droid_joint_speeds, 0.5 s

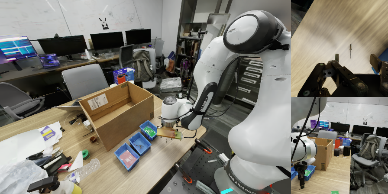R joints -43 28 34 -149 -71 162 109, 381 28 43, 0 0 -100, 79 62 0, 66. Camera 99 395 738, 65 -47 -59, -62 -79 -5

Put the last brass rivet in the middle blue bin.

[0.00, 0.00, 0.00, 0.00, 0.00, 0.00, 0.00, 0.24]
